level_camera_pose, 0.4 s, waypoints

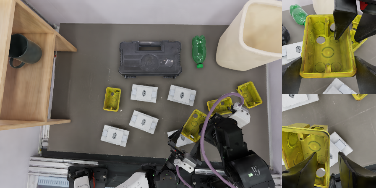R 213 668 -54, 6 89 46, 85 20 -48, 34. L 153 677 -82, 55 -4 83, 83 -3 -55, 75. Camera 861, -6 99 11, 100 6 0
R553667236506589546585520452034 L538669230555496583583497445075

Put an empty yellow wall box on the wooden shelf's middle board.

R562657231511590543576520439034 L538670230554497584584497446034
